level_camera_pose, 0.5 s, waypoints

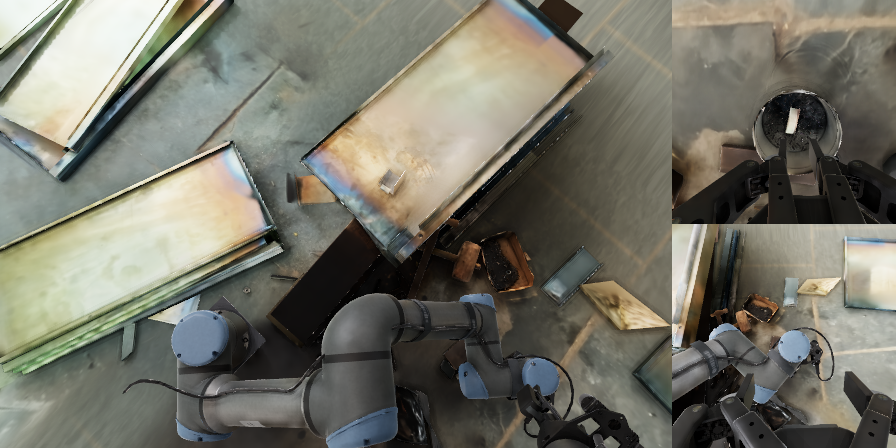R 376 907 -78, 31 89 35, 73 1 -68, 88. L 431 1400 -32, 1 100 0, -66 0 -75, 25. Camera 1511, 0 97 26, 100 0 0
R594727230531589535573501432088 L608850242501600500434500425025

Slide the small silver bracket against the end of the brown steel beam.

L600819284501600495436497423025
